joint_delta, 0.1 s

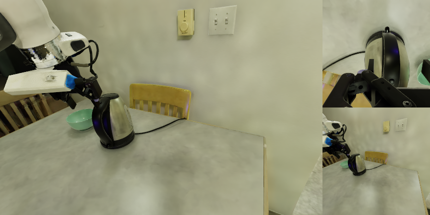R joints -13 -5 8 -141 25 153 -53, 546 -36 256, 34 15 -93, -41 91 0, 75. Camera 279 -473 460, 76 46 -45, 48 -87 -8

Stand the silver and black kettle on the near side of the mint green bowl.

R502505500507497497504501
